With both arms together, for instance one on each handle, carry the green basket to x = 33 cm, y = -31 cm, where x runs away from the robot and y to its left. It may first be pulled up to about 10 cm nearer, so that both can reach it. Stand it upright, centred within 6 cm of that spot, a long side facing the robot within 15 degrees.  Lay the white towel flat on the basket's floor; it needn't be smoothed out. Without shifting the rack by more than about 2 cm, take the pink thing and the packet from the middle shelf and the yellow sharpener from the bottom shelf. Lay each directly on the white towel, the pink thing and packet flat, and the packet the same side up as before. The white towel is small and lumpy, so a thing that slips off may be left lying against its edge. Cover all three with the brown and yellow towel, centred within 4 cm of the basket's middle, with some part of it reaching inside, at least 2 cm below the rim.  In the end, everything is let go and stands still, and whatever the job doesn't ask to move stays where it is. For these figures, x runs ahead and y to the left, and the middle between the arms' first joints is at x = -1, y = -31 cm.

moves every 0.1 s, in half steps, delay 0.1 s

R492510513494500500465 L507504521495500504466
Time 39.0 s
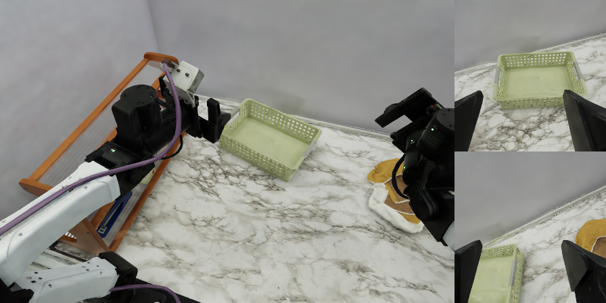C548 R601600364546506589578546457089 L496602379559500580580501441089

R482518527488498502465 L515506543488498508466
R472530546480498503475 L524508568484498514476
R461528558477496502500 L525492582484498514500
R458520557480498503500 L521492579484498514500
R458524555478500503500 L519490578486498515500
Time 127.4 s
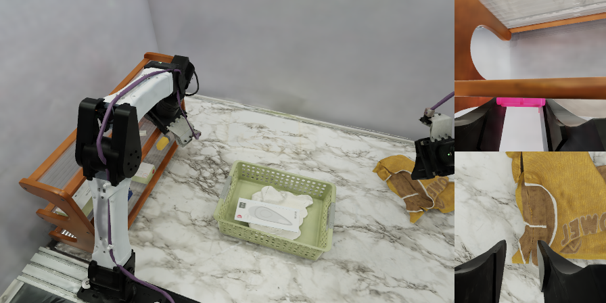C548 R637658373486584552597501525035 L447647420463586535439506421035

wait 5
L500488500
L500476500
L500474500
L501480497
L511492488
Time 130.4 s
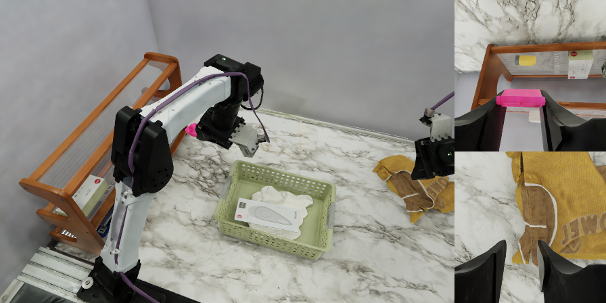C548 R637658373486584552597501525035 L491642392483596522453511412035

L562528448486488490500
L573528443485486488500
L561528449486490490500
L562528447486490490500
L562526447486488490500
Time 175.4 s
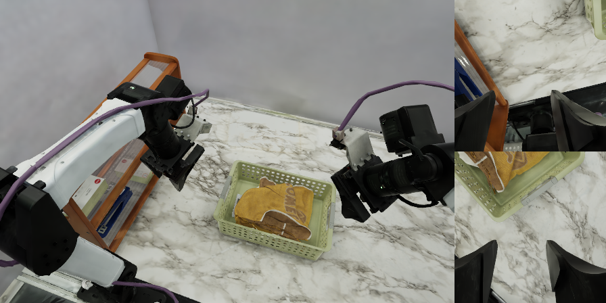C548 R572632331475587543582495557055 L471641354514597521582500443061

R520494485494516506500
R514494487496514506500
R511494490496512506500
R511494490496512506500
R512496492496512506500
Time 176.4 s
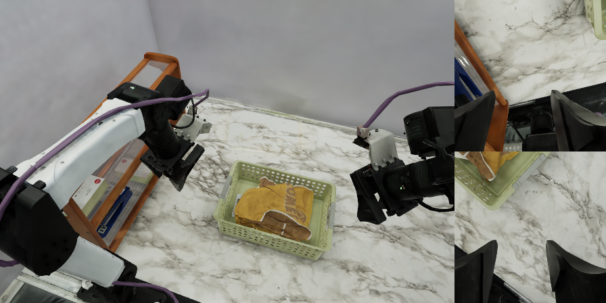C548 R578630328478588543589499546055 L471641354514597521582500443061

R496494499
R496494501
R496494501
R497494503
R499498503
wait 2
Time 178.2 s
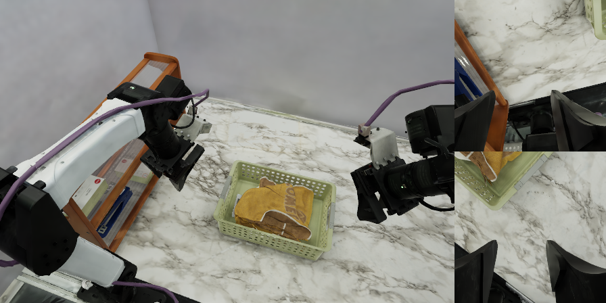C548 R578629328478587543589500546055 L471641354514597521582500443061

done
